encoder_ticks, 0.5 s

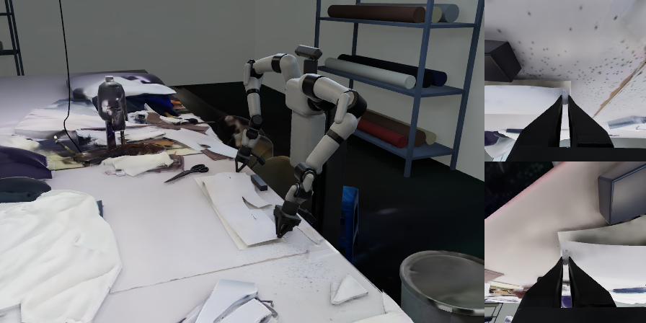R joints -67 67 -120 -123 -66 24 -45, 238 -221 35, 31 -15 -94, 43 90 0, 8. L joints -36 88 -71 -100 -100 -19 -2, 308 423 30, 35 -3 -94, 5 100 -1, 8. Camera 917 1699 822, -32 -88 -34, -94 34 0
1288,2809,678,646,1300,2317,1538,8,1633,3048,1240,905,911,1835,2029,8

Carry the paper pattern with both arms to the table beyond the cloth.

1264,2888,704,581,1281,2257,1502,0,1590,3089,1233,866,924,1805,2032,0
